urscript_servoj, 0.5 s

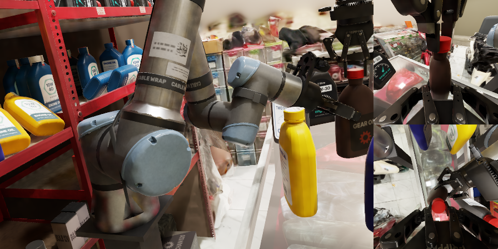R joints -32 -81 -115 -74 90 -113, 328 -111 215, -1 0 -100, 15 99 0, 39. L joints -122 -118 -142 47 66 14, 318 -94 114, 43 -75 -50, -87 -50 0, 50. Camera -555 -6 380, 89 35 -28, 32 -93 -16
servoj([-0.5557, -1.4181, -2.0018, -1.2981, 1.5713, -1.9777]) # right
rq_move(143) # right
servoj([-2.1314, -2.0554, -2.4835, 0.8185, 1.1524, 0.2518]) # left
rq_move(110) # left

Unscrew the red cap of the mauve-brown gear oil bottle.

servoj([-0.5574, -1.4097, -1.9714, -1.3366, 1.5709, -1.9994]) # right
rq_move(185) # right
servoj([-2.1314, -2.0546, -2.4835, 0.8186, 1.1523, 0.2518]) # left
rq_move(158) # left
